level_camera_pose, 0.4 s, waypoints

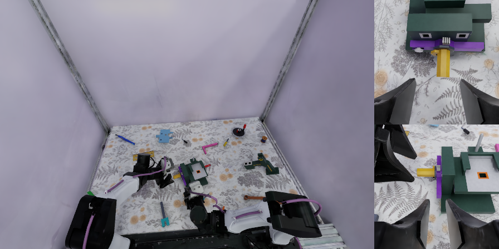R -9 752 314, -36 13 93, 93 -1 36, 24. L -102 801 405, 78 51 35, 37 6 -93, 60. Camera 879, -1 72 70, 100 2 0
R498688328464513593593499536024 L475700351578551535537506407060

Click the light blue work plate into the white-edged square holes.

L461693376550555567573515433088
